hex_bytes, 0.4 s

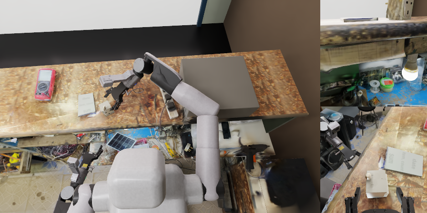R -250 804 402, -68 65 -34, -47 -3 88, 70. L -377 1041 237, 19 27 94, 98 -2 -20, 70. Camera 1218, 0 91 42, 100 0 0

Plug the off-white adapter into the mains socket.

80E7F887B807809804000800800800800800800000
